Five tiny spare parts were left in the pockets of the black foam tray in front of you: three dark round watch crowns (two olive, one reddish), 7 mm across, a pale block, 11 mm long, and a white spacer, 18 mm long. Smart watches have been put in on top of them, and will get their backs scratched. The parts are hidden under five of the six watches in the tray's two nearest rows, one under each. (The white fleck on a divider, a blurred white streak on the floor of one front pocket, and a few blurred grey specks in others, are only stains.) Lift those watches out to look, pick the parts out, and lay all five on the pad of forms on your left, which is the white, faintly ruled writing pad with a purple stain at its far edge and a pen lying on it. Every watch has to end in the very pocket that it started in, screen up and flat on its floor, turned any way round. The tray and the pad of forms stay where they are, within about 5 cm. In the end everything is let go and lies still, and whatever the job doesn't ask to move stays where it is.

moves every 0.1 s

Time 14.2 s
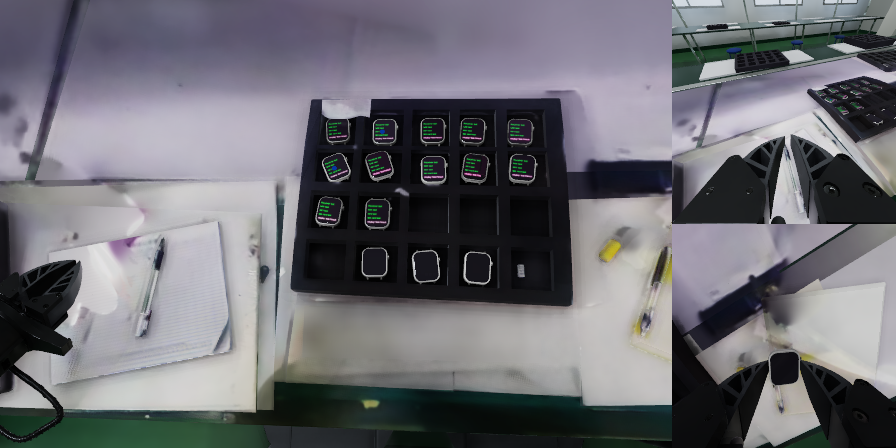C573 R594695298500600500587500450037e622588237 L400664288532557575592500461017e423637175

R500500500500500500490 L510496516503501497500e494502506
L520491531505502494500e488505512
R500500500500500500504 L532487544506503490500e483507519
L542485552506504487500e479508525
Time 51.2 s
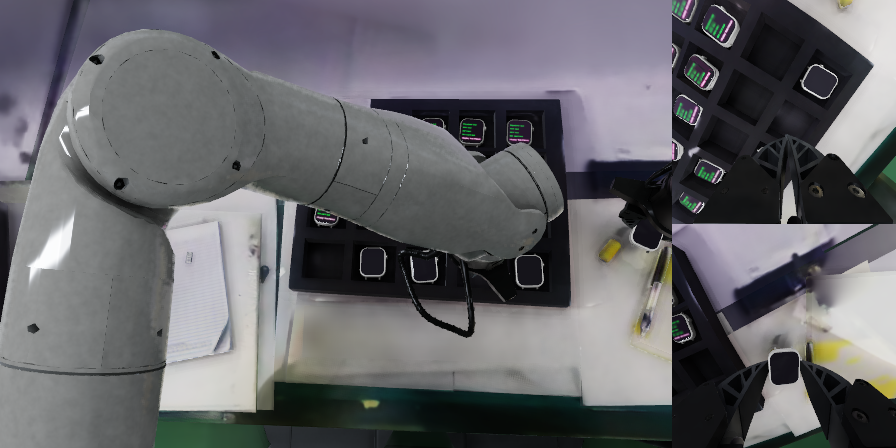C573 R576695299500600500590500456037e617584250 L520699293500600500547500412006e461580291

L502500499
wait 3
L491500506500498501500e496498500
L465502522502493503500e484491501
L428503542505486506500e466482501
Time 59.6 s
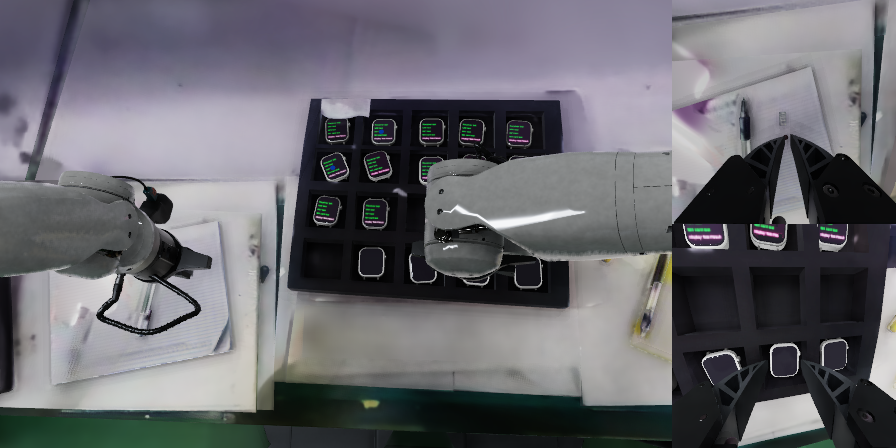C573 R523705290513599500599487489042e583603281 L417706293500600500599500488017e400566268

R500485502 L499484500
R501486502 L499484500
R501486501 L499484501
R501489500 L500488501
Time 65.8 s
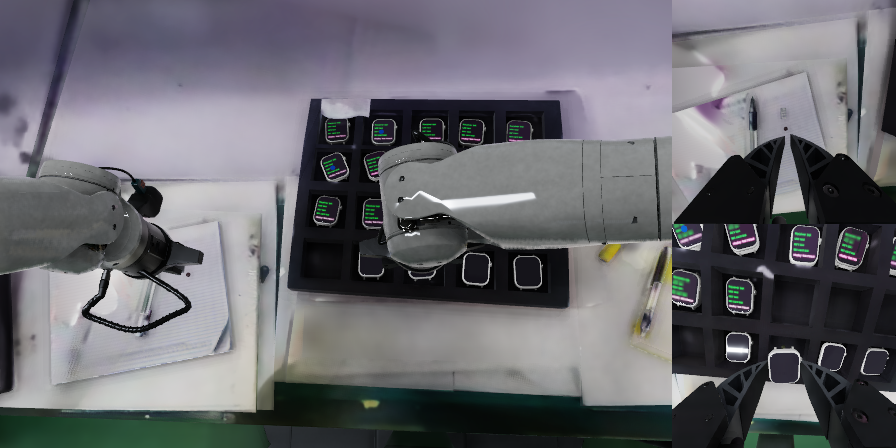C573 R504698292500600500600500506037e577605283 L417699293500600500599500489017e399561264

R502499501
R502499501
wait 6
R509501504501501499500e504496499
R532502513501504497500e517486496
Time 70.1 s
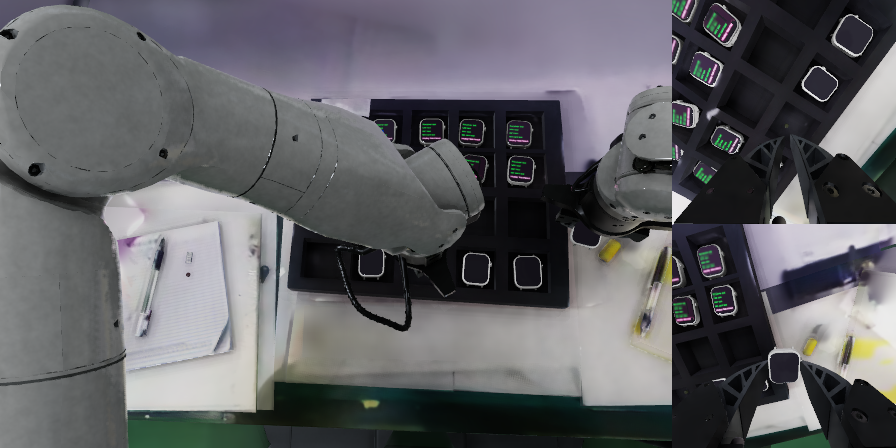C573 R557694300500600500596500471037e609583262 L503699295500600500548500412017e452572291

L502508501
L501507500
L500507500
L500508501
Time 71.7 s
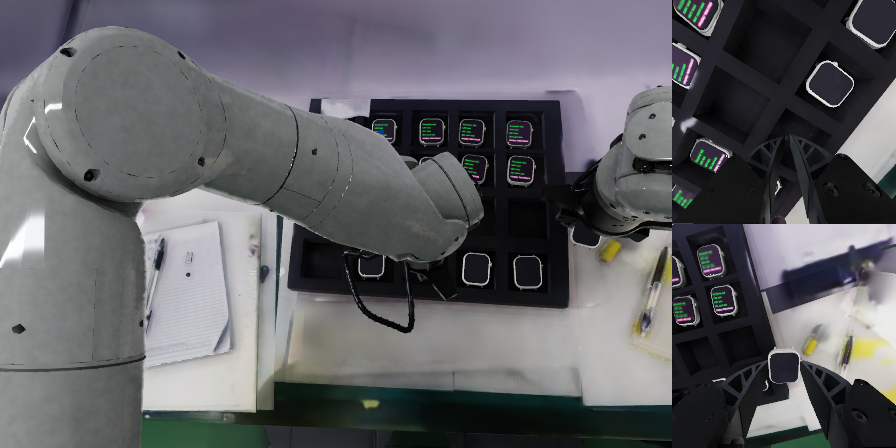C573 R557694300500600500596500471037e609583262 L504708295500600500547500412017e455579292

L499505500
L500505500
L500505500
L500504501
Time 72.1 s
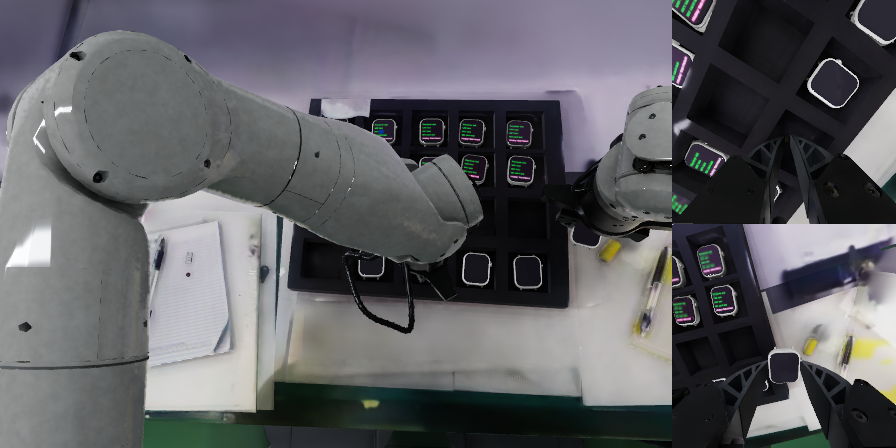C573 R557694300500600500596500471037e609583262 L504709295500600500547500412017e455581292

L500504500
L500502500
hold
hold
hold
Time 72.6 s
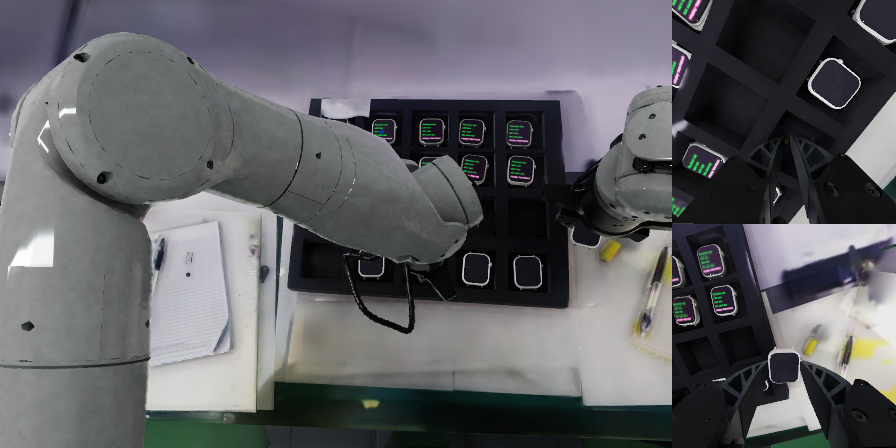C573 R557694300500600500596500471037e609583262 L504710295500600500547500412017e455581292

L499501500500500499489
L499501500500500499489
L499501500500499500494
hold
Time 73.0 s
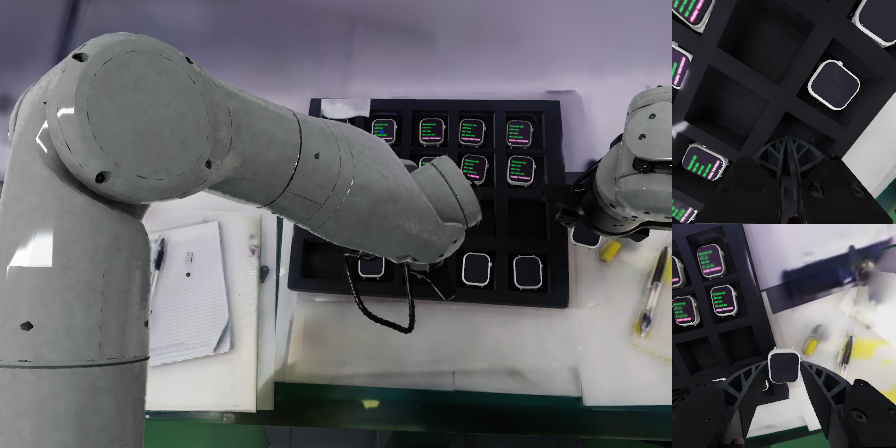C573 R557694300500600500596500471037e609583262 L504710295500600500548500412005e455581292

hold
hold
L498494500500500500506
L498488500
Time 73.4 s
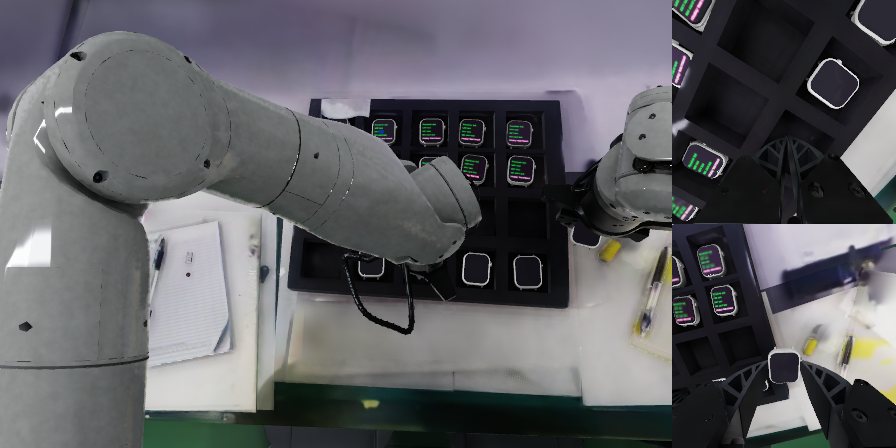C573 R557694300500600500596500471037e609583262 L504709294500600500548500412005e455580292

L499484501
L501483502
L501483502
L501483502
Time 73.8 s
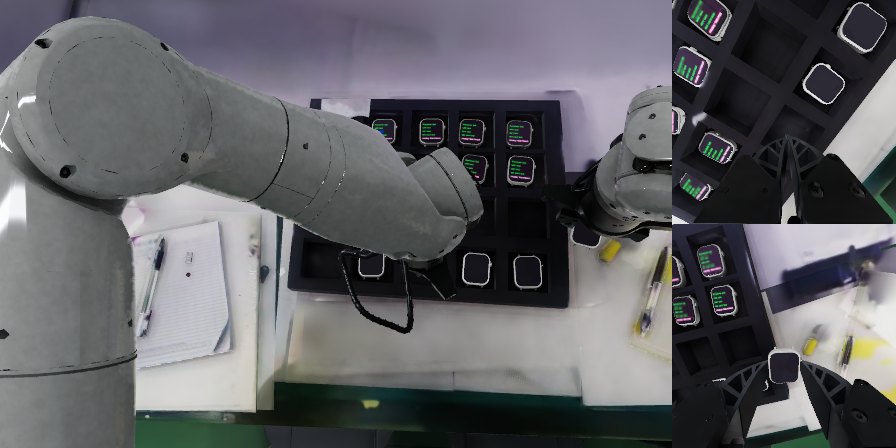C573 R557694300500600500596500471037e609583262 L504703294500600500548500412005e453576291

L500483502
L500486502
L501492502
L501497501
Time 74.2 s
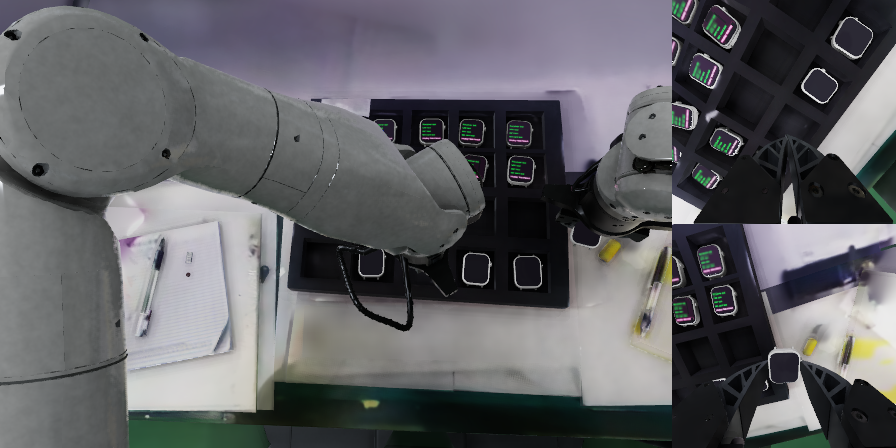C573 R557694300500600500596500471037e609583262 L504699295500600500548500412005e452572291

hold
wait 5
L492499505501499501500e496497499
L468499517502494503500e485492498
L436498530503486504500e468485495
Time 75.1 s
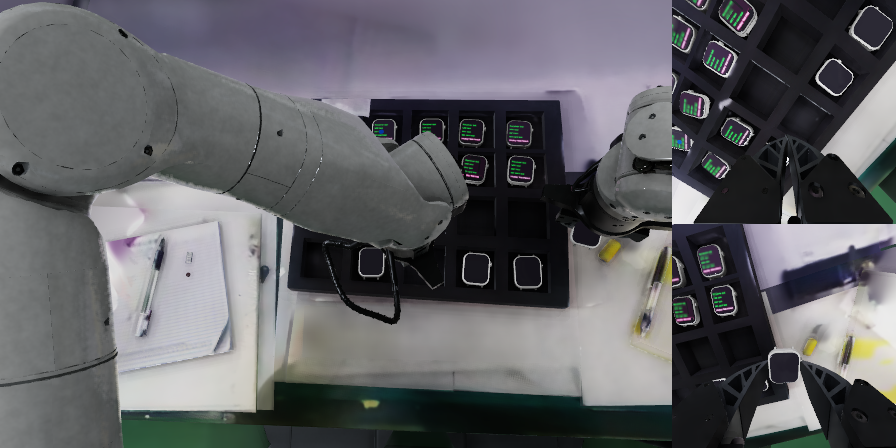C573 R557694300500600500596500471037e609583262 L495699299498600501553502415005e447570290

L409496537505480505500e453480490
L390493532505475506500e443477483
L382491517504471504500e437477475
L384492498503469501500e434480467
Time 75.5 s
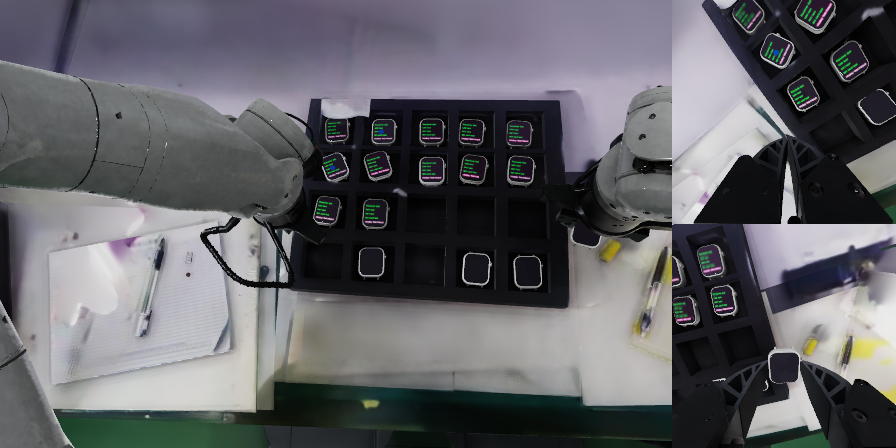C573 R557694300500600500596500471037e609583262 L452697308491599505579510440005e426562283

L397495479502469499500e436485461
L417500465500470496500e441492457
L440504457499473494500e448498457
L461507458499477493500e458503461
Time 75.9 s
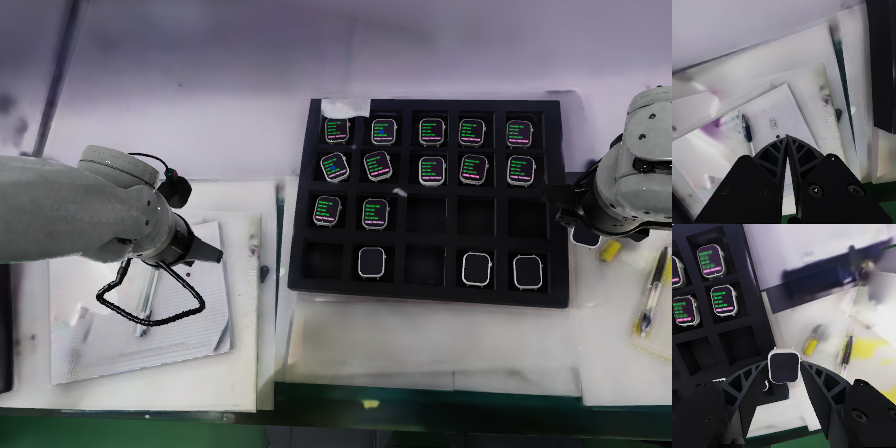C573 R557694300500600500596500471037e609583262 L421697294495600501597505476005e404559268

L479507465499482493500e470505469
L491505479500489496500e483504481
L497502493500496498500e493502492
hold
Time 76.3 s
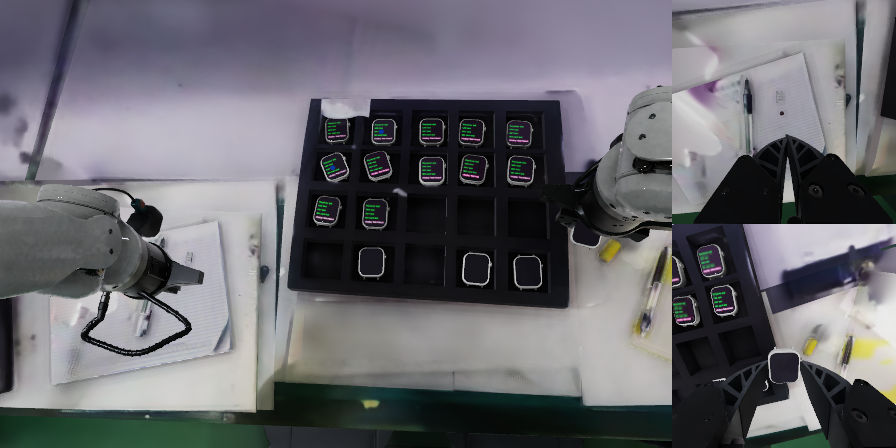C573 R557694300500600500596500471037e609583262 L417699287500600500599499489005e396561260

L498500501
hold
hold
R495501501499498499500e496502505
R482503504499495497500e486507517
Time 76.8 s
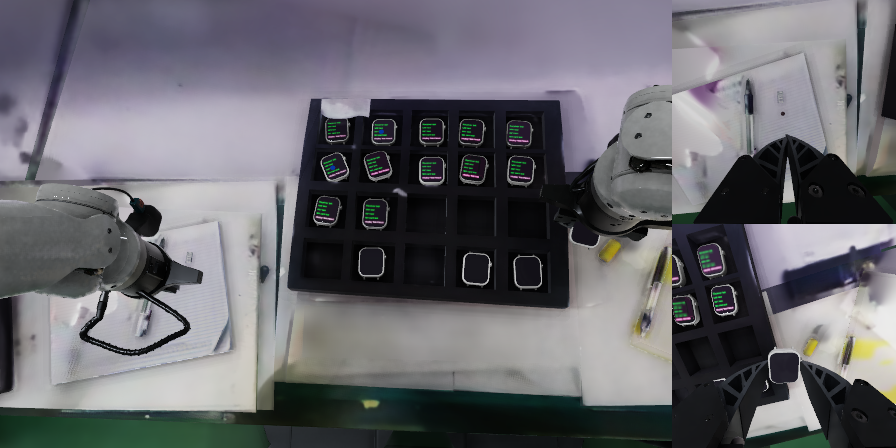C573 R556695301502600500596498473037e606585265 L417699287500600500599500489005e396561260

R461506506499490496500e472515531
R438509504498487496500e459525539
R419510495496486498500e449535539
R406508483495487501500e444540533
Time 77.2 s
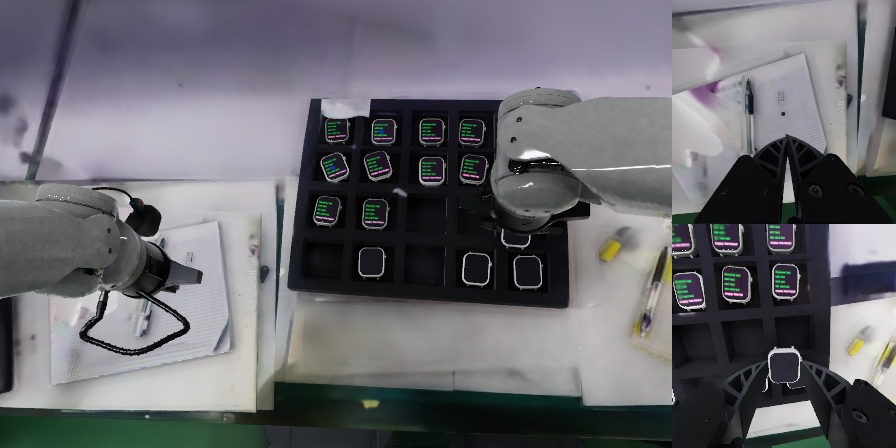C573 R531698301507600497599493489037e591595278 L417699287500600500599500489005e396561260

R408504474495489504500e446540523
R422500472495491505500e455534514
R450498480496495504500e471523506
R477499491498498502500e487510502
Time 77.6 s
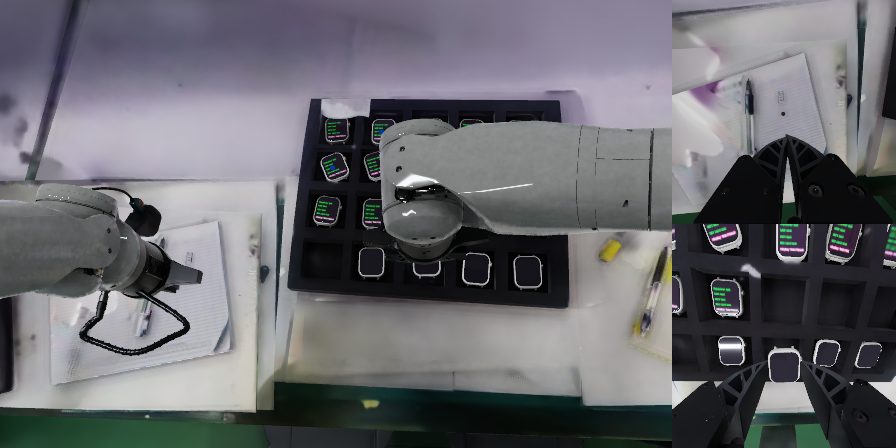C573 R505698292503600492600497500037e576606283 L417699287500600500599500489005e396561260

R495500498
hold
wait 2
R499504499 L500506500
R499508499 L500511500
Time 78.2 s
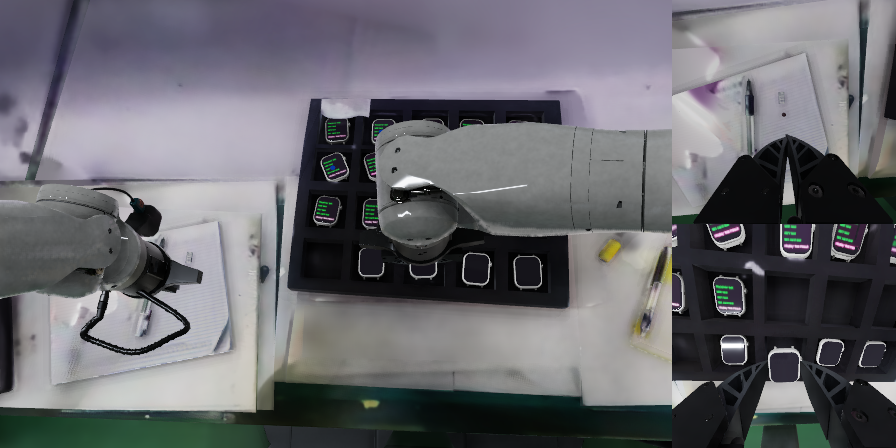C573 R505699292503600491600497500037e575607284 L417700287500600500599500489005e396562261

R499509499 L501512499
R500510499 L501510498
R500511500 L501507499
R500511500 L501506500
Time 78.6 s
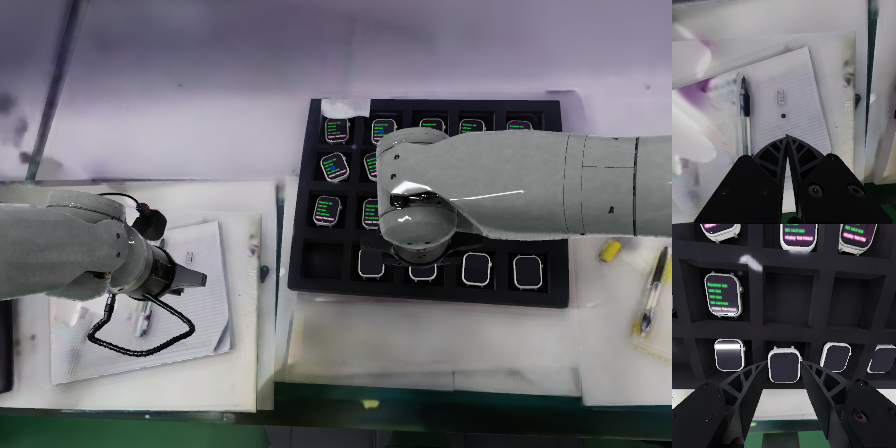C573 R505703292503600492600497500037e574609283 L417704287500600500599500489005e396564263

R500509499 L501505501
R500508499 L500504500
R500508500 L500504500
R500507500 L501504500
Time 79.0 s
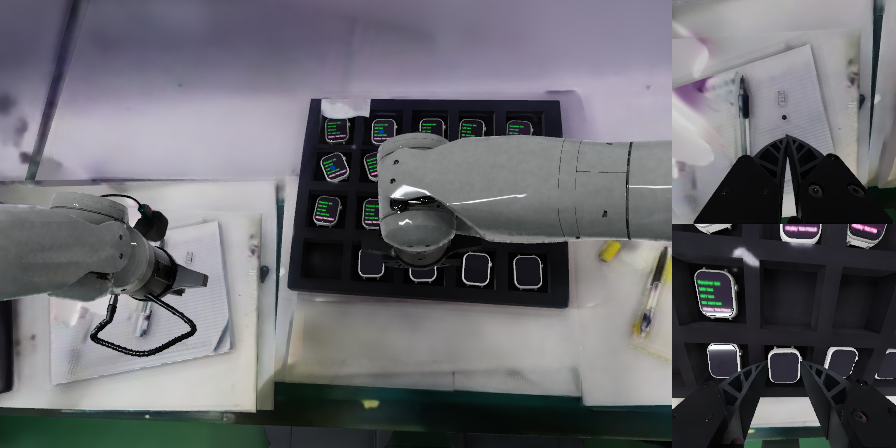C573 R505706292503600492600497500037e574611283 L417705286500600500599500489005e396566263

R500506499 L501503500
R500506499 L501503500
R500506500e499508497 L501503501
R500504500e500507498 L501502501
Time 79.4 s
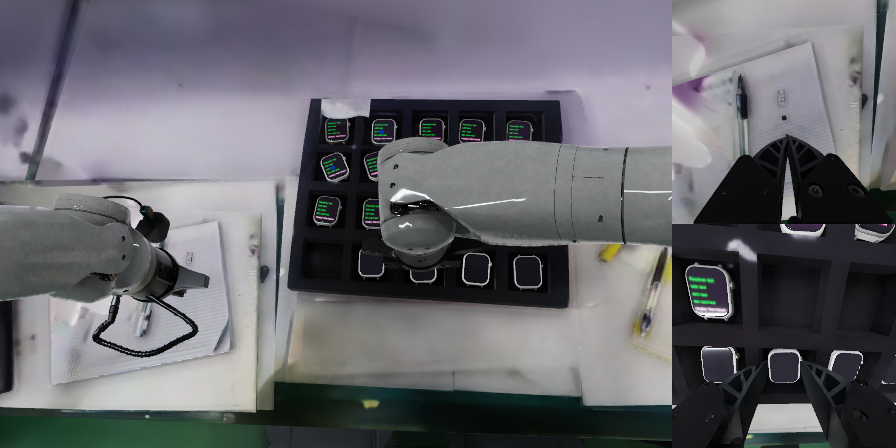C573 R505708292503600491600497500037e573612283 L417706286500600499599500489005e396567264

L501502501
L501503501
L501504500
L501504500
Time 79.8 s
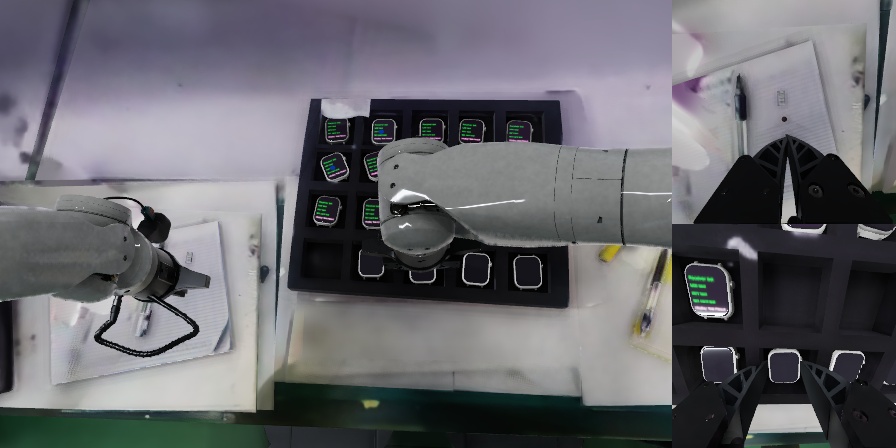C573 R504708292503600491600497500037e573613282 L417708286500600499599500489005e396568264

L501504500
L501504501
L502504501
L502504501
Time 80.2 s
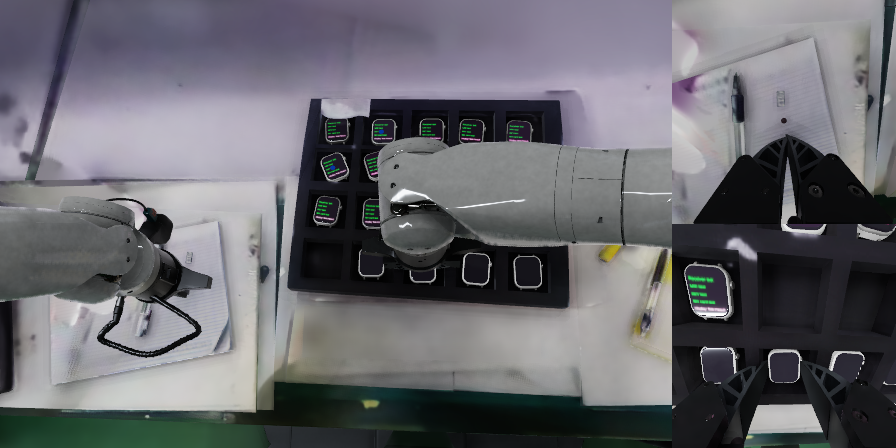C573 R505708292503600491600497500037e574613282 L417709287500600500599500489005e396569265

L501504500
L500504500
L501502500
hold
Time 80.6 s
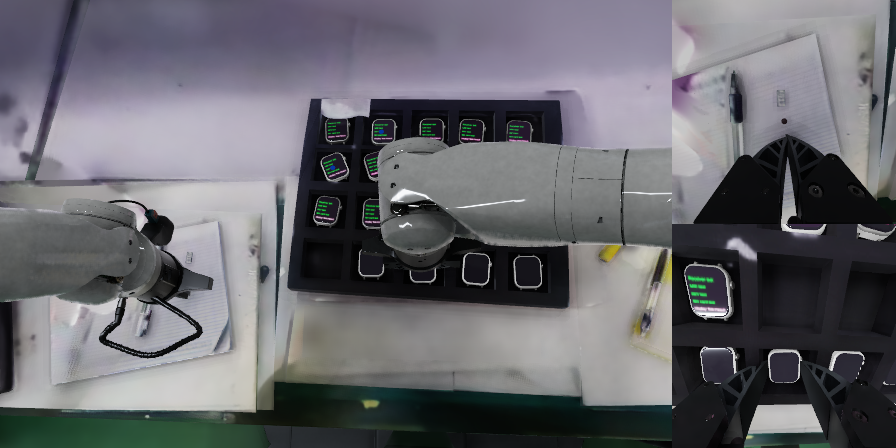C573 R505708292503600491600497500037e574613282 L417710286500600500599500489005e397570266

hold
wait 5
R500500500500501500514 L500500500500500500514
R500499500500501500506 L500500500500500500512
R499494500 L500494500500500500507
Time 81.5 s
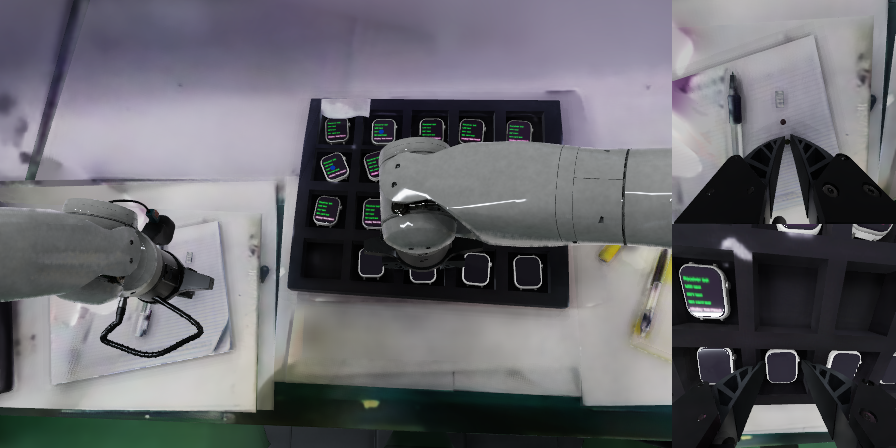C573 R505708292503600491600497500043e574613282 L417710286500600500599500489017e397569265

R497489500 L500488500
R498485500 L499485501
R500485500 L499484501
R500486500 L499484500
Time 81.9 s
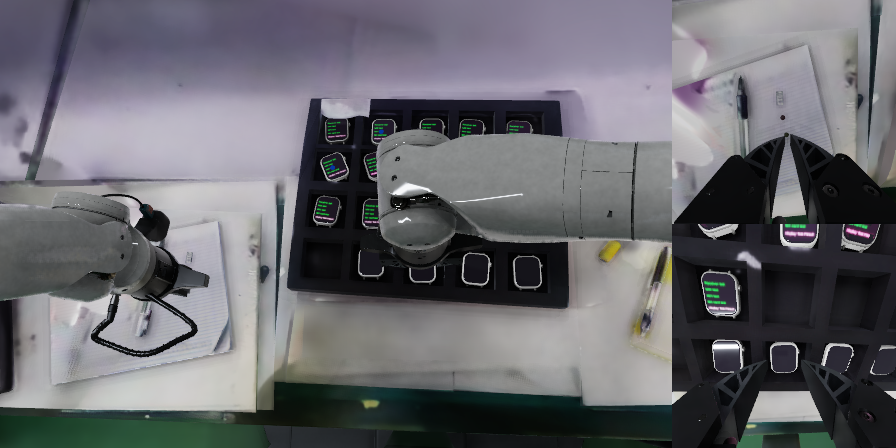C573 R504703292502600491600498500043e575610283 L417704287500600500599500488017e396565263

R500486500 L500485500
R501486500 L500485501
R501489500 L499488501
R501495500 L499494501
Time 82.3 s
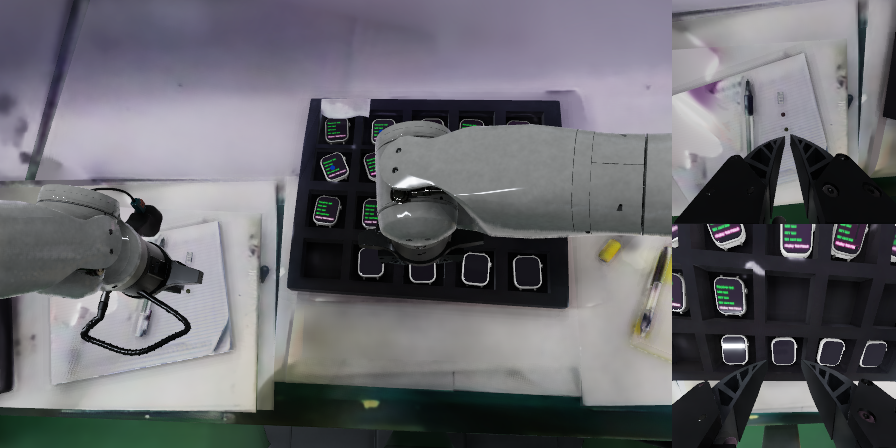C573 R504699292502600492600498500043e576608283 L417699287500600500599500488017e396561260

L500498499
hold
hold
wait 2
R489500502501500500500e490500503
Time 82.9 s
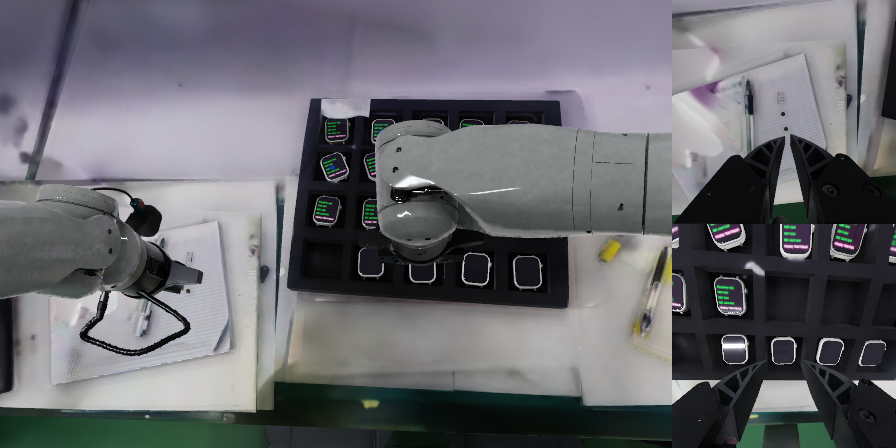C573 R504698292502600492600498499043e574608283 L417699287500600500599500488017e396561260

R464500505505501501500e470501508
R444498505508501502500e454502510
R450498502506500502500e460502507
R475499500503500501500e480501503
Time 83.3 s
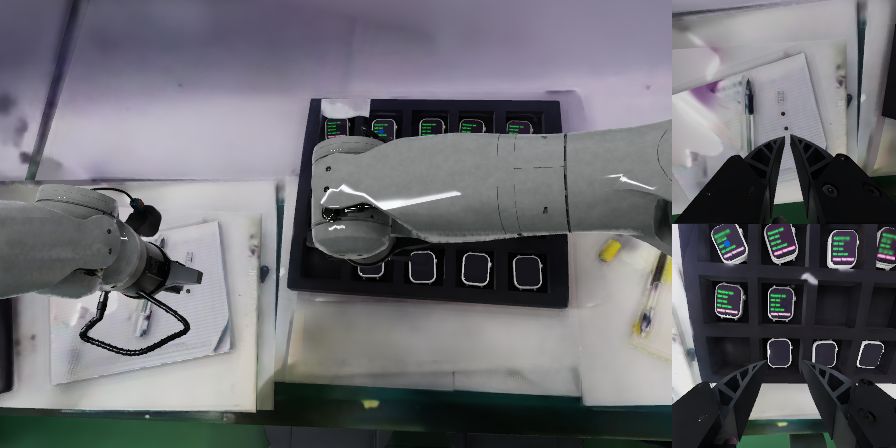C573 R487698294501600500600499497043e562609286 L417699287500600500599500488017e396561260

R493500501
hold
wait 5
R500504499
R500508499
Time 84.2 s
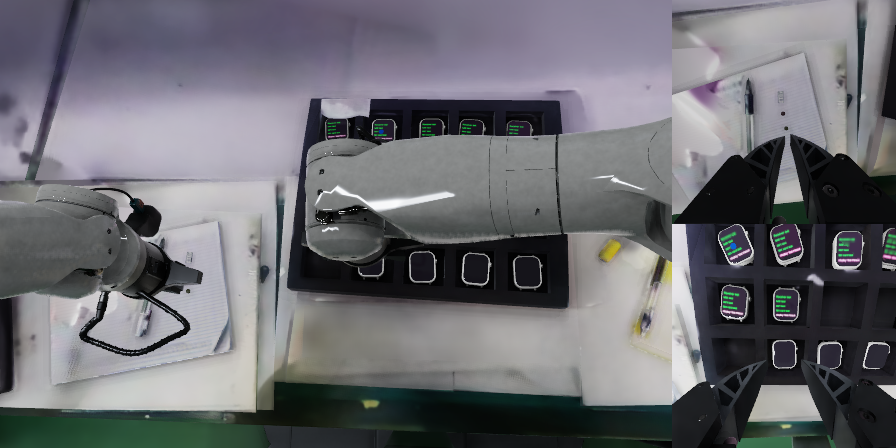C573 R486698294500600500600500497043e561609286 L417699287500600500599500489017e396561260

R500507499
R500506500
R500507500
R501507499
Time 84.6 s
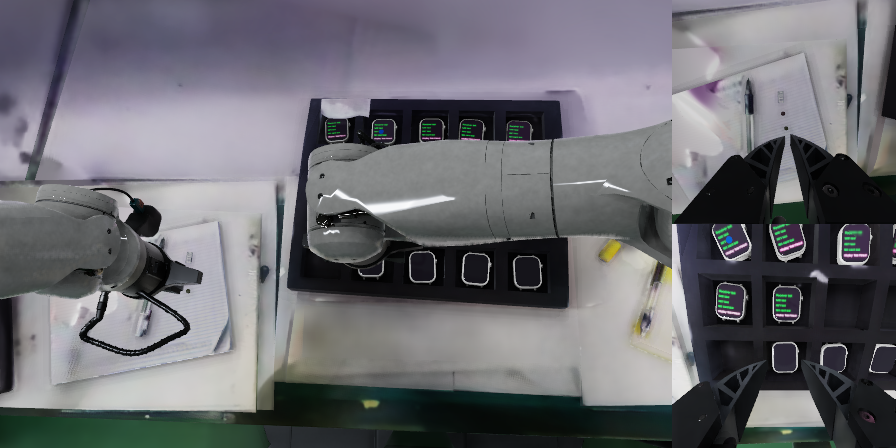C573 R486701294500600500600500497043e560611286 L417699287500600500599500489017e396561260

R501506499
R501506500
R501506500
R500505499
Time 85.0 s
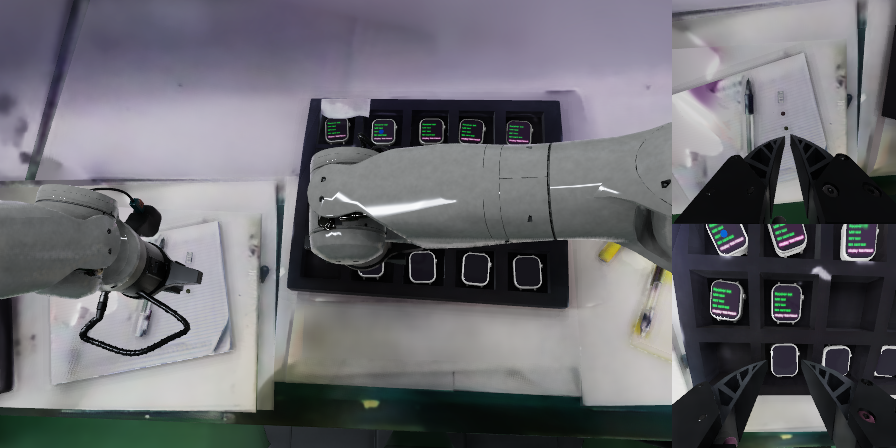C573 R486703294500600500600500497043e560612286 L417699287500600500599500489017e396561260

R500505499
R501505500
R501505500
R501505500
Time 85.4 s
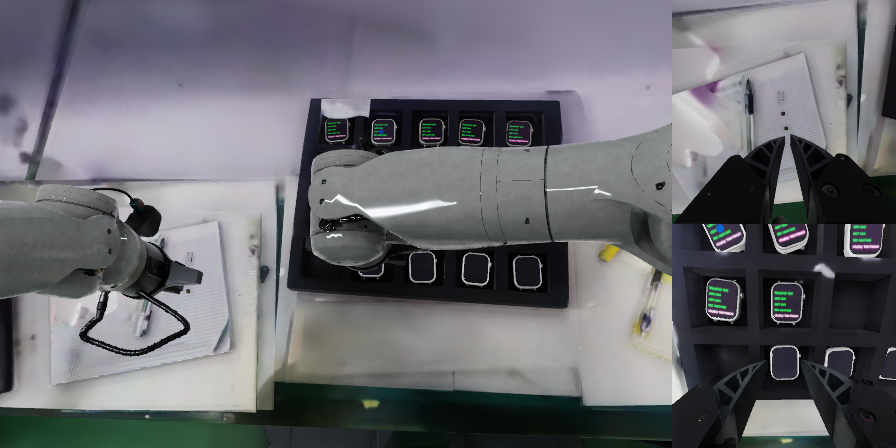C573 R486705294500600500600500497043e559612285 L417699287500600500599500489017e396561260

R500505499
R501505499
R500505499e501506498
R501505500e501506497
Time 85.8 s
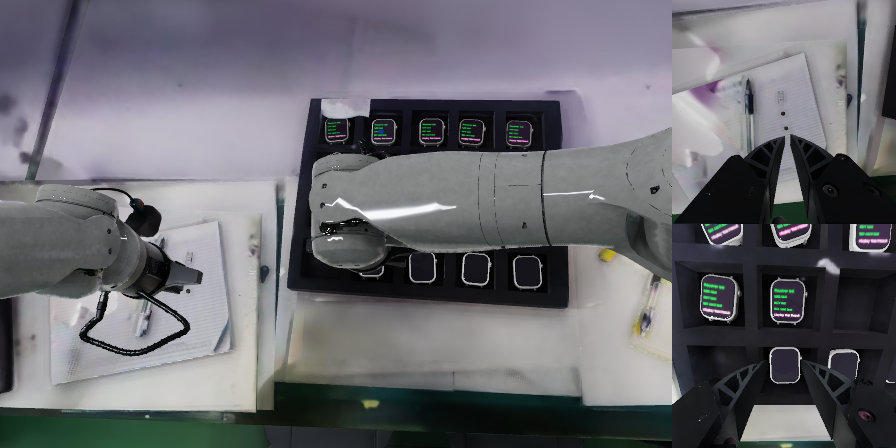C573 R486707294500600500600500497043e559614285 L417699287500600500599500489017e396561260

R501504500
R501502501
hold
hold
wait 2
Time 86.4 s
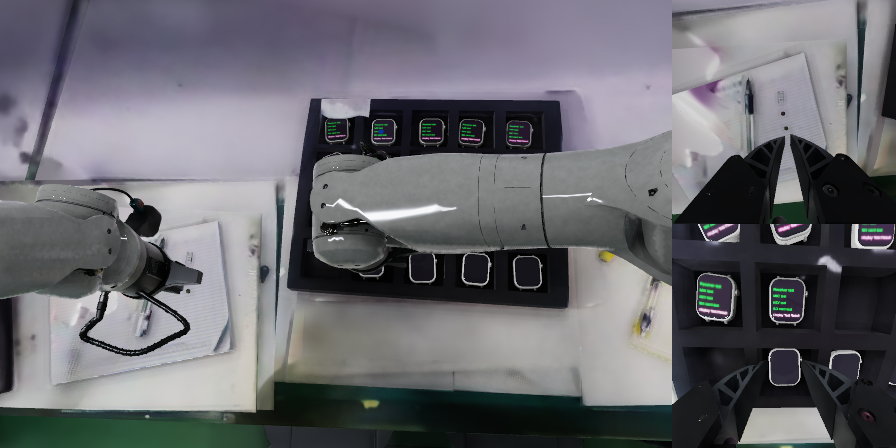C573 R486708294500600500600500497043e559615285 L417699287500600500599500489017e396561260

R500501500500500500488
R500500500500500500488
R500500500500500500493
R500500500500500500494
R500500499500500500494
R500500500500500500494
R500494500500500500504
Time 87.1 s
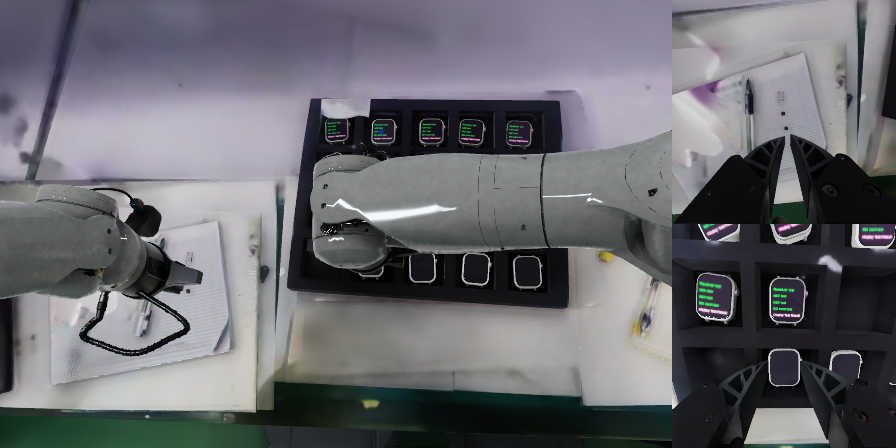C573 R486708294500600500600500497037e559614285 L417699287500600500599500489017e396561260

R500488500
R500484501
R500484501
R500484501
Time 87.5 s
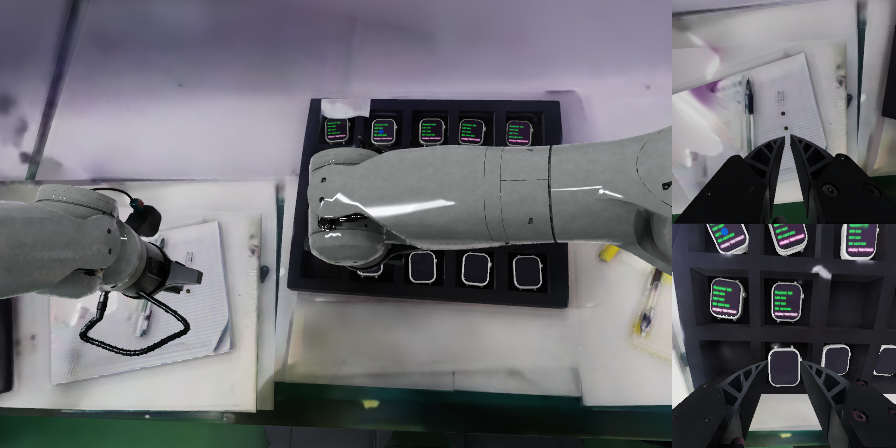C573 R486702293500600500600500498037e560612285 L417699287500600500599500489017e396561260

R500484501
R500486501
R500492501
R500497501
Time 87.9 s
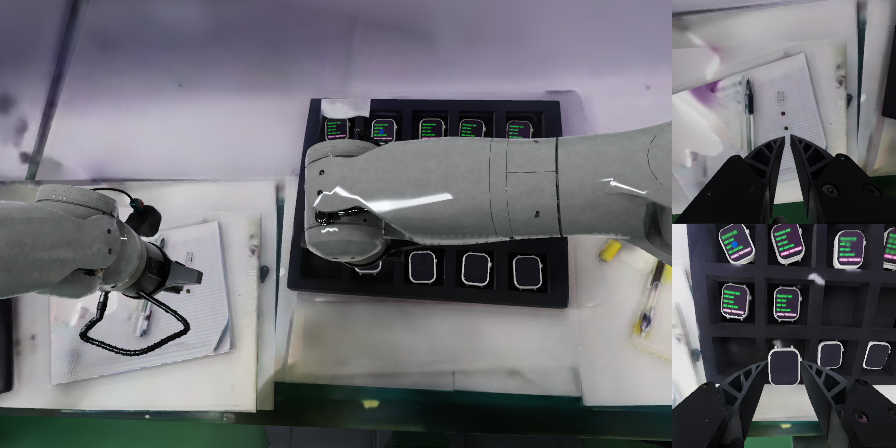C573 R486698294500600500600500498037e561610286 L417699287500600500599500489017e396561260

R501499500
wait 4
R508501505501499500500e506496501
R529503516503498499500e519484502
R557504527504497497500e535470501
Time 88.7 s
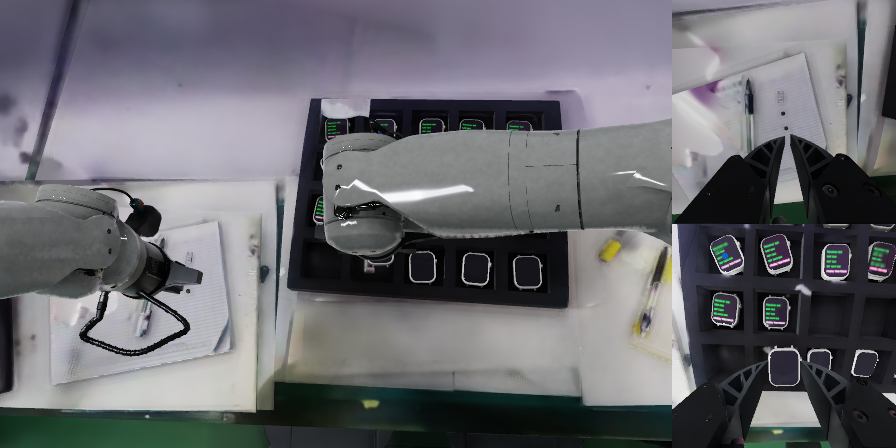C573 R494698298501600503600499500037e567605286 L417699287500600500599500489017e396561260

R580501530503497496500e547459496
R591497523501499497500e554453489
R590493511499501498500e554453481
R578490498497503500500e548460476
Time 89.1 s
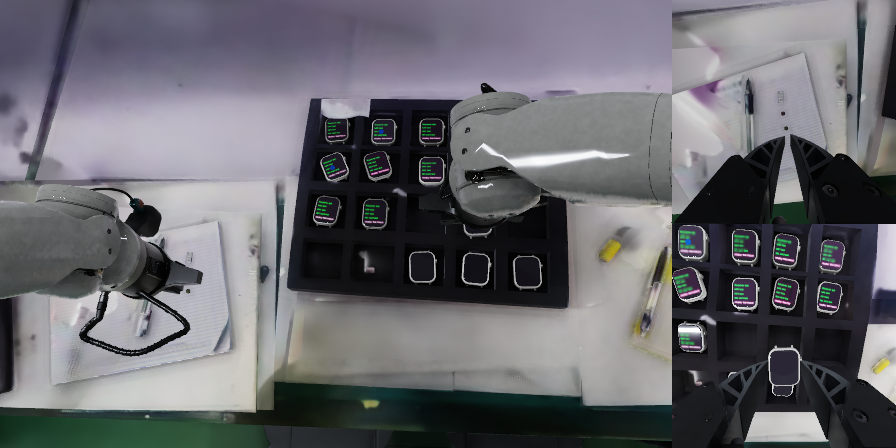C573 R527696305503600504600497501037e586588281 L417699287500600500599500489017e396561260

R557491490496504503500e539470476
R534494490497503503500e524482483
R514498495e509493493
R503500498
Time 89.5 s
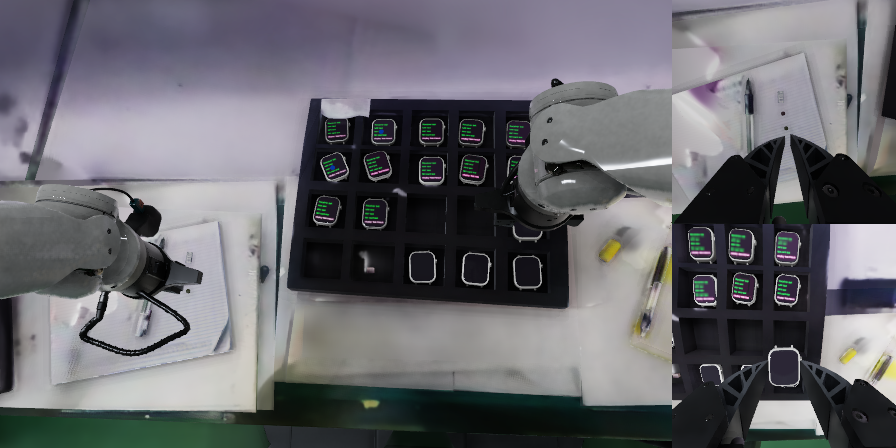C573 R539694303500600501600500497037e595581275 L417699287500600500599500489017e396561260

hold
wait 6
L503499505501504501500e504499504
L515496517501515502500e514497516
L534493531501530504500e530495531
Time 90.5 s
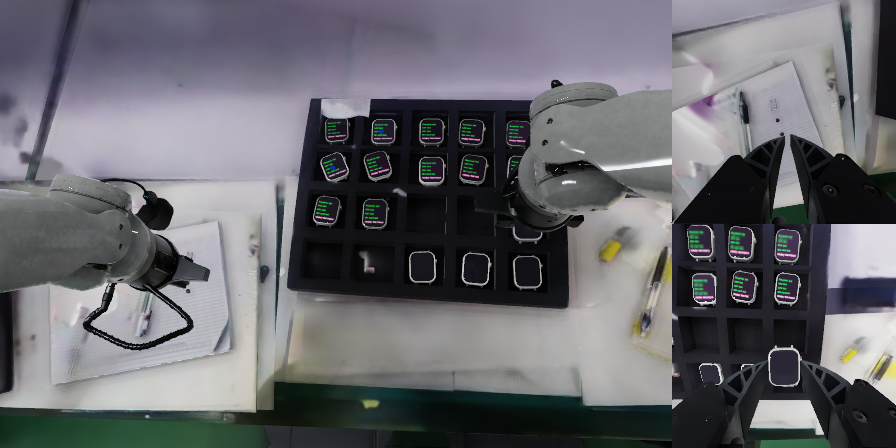C573 R539694302500600500600500498037e595581275 L421698291498600501597502474017e401560265

L557493537501542504500e545497543
L581498531499549503500e557503548
L601504516498553502500e564511547
L611508498497551499500e566518540
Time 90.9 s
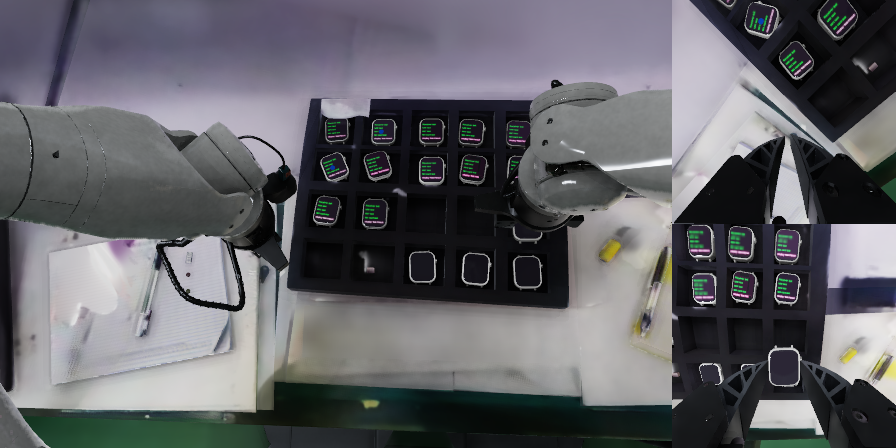C573 R539694302500600500600500498037e595581275 L455697301496600502558504418017e421562281

L609509481497545497500e562521531
L590508475498536497500e550520521
L558505477498522497500e532515512
L525503489499509499500e514507505
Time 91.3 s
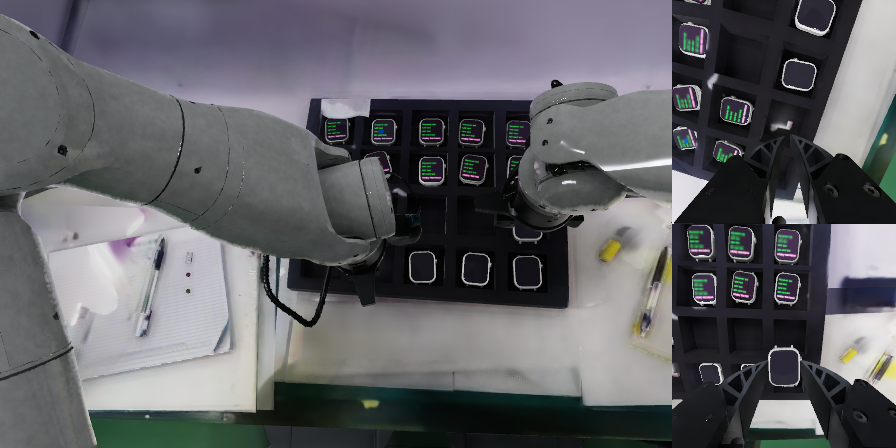C573 R539694302500600500600500498037e595581275 L485699293500600500519500402017e439568289

L506501498
L502500501
hold
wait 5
L500504499500504500500
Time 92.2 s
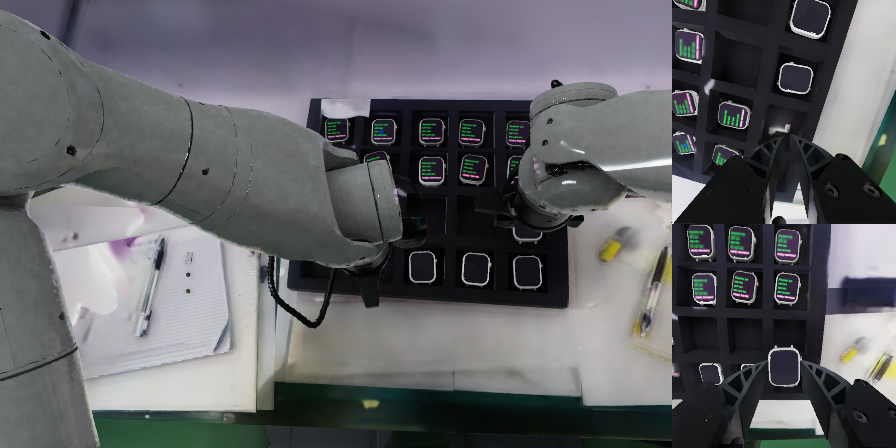C573 R539694302500600500600500498037e595581275 L486699293500600501517501401017e440569289

L500507499500509500500
L500509498499507500500
L500509498499504500500
L500506499
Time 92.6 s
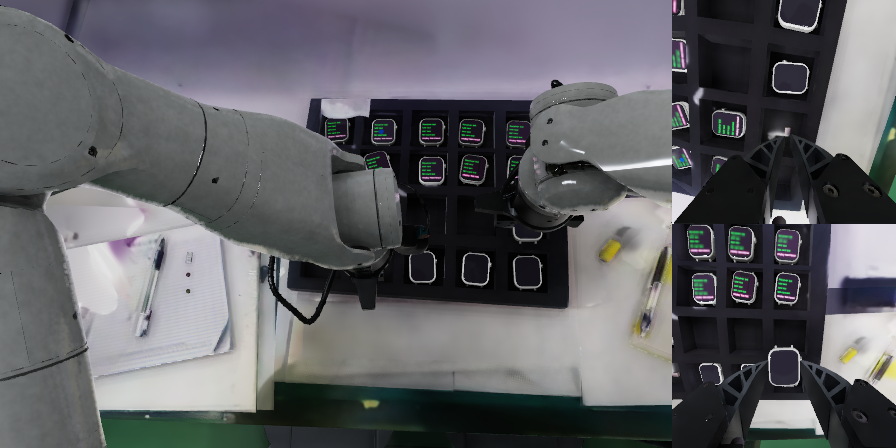C573 R539694302500600500600500498037e595581275 L486702293500600500508500400017e442570290

L499506499
L500507500
L499507499
L500506499
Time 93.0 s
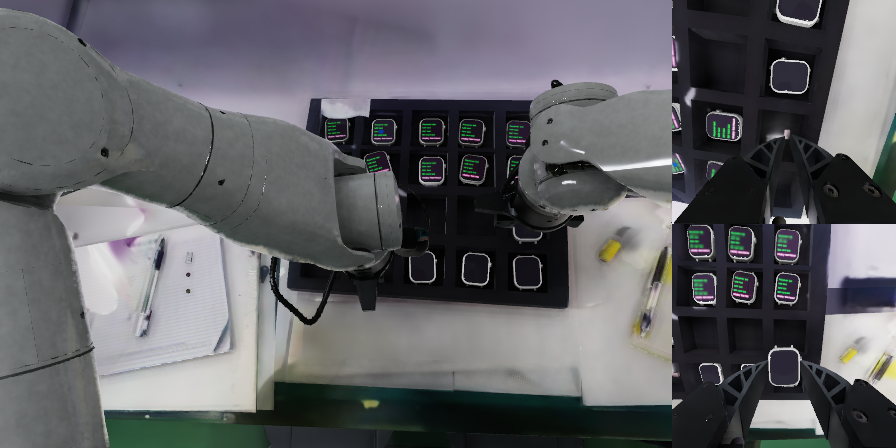C573 R539694302500600500600500498037e595581275 L486704293500600500508500400017e442572290

L499506499
L500506499
L499505500
L500505500
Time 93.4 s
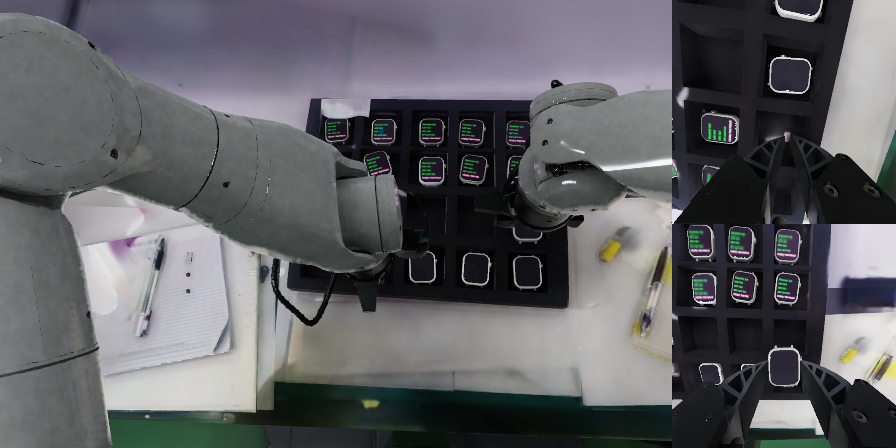C573 R539694302500600500600500498037e595581275 L486706293500600500508500400017e443574291

L500505500
L500504499
L499504499
L499504500
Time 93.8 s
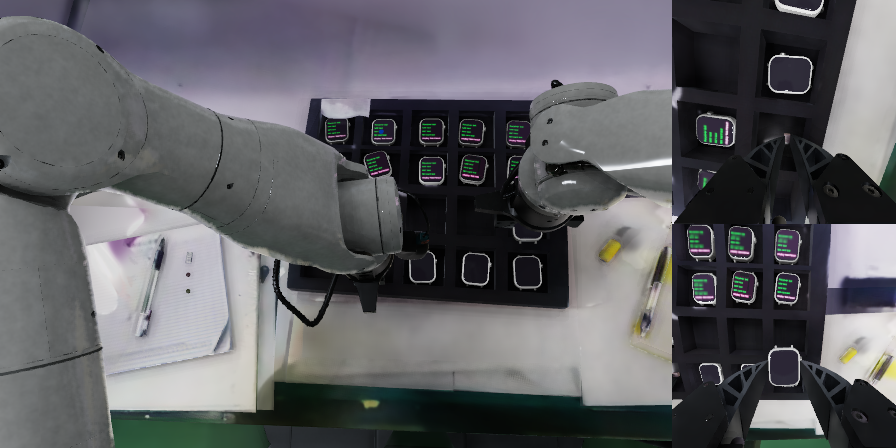C573 R539694302500600500600500498037e595581275 L486708293500600500508500400017e443575291

L499505500
L500505500
L500504499
L500504500
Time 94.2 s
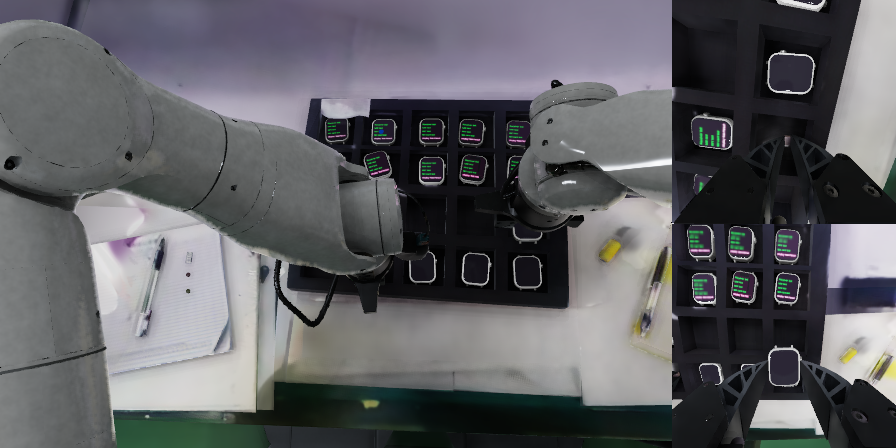C573 R539694302500600500600500498037e595581275 L486709293500600500508500400017e444576291

L500504500
L499502499
hold
hold
hold
